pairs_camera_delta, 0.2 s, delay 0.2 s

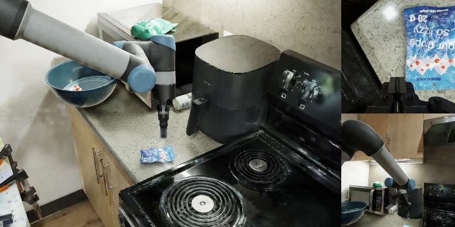R -22 60 1113, 0 99 16, -2 -16 99, 1. Camera 787, 0 -83 -56

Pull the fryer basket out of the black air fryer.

position x=-10 y=+63 z=-1 rotation rx=+0.0 ry=-0.1 rz=+0.0 grip=-1
